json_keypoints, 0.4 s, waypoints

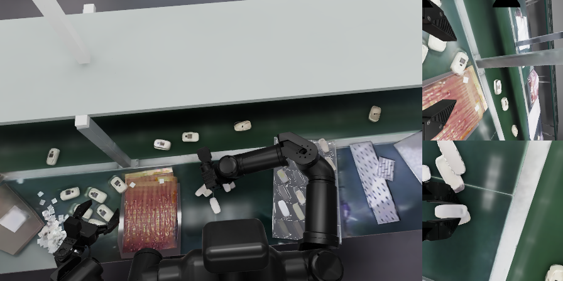R 333 -32 21, 5 -23 -97, 25 -94 24, 27. L 271 448 127, 77 -30 -56, -37 -93 -3, 108. Camera 77 42 1265, 35 -2 -94, -9 -100 -1
{"right": {"points": [326.6, -4.4, 137.5, 327.3, -10.0, 15.3, 339.0, -54.1, 26.4]}, "left": {"points": [178.5, 483.4, 193.6, 247.5, 388.4, 124.9, 295.4, 506.9, 128.1]}}

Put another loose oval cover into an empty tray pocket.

{"right": {"points": [327.7, -4.9, 167.3, 330.2, -14.3, 46.2, 339.5, -49.5, 54.9]}}
